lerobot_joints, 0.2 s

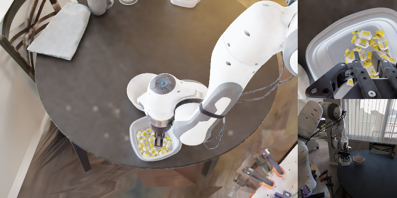R joints 8 36 13 -126 -22 160 2, 486 215 45, -1 -1 -100, -63 77 0, 26. Camera 163 580 1082, 38 -37 -85, -69 -72 0
{"j1.pos": 8.1, "j2.pos": 35.9, "j3.pos": 13.2, "j4.pos": -126.1, "j5.pos": -22.4, "j6.pos": 160.3, "j7.pos": 1.7, "grip.pos": 30}

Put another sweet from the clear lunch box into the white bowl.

{"j1.pos": 9.5, "j2.pos": 39.1, "j3.pos": 11.7, "j4.pos": -124.1, "j5.pos": -23.5, "j6.pos": 161.9, "j7.pos": 2.3, "grip.pos": 30}
